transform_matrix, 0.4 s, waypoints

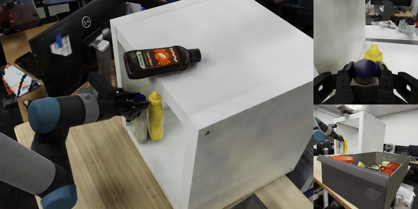R 632 96 201, 91 12 -39, 12 -99 -1, 37. Camera 348 -487 847, 35 60 -72, 86 -51 0
matrix: 0.393 0.122 0.912 0.632 0.041 -0.993 0.115 0.096 0.919 -0.008 -0.395 0.201; gripper: 0.037

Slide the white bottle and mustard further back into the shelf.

matrix: 0.319 0.198 0.927 0.658 0.063 -0.980 0.188 0.087 0.946 -0.002 -0.326 0.204; gripper: 0.000
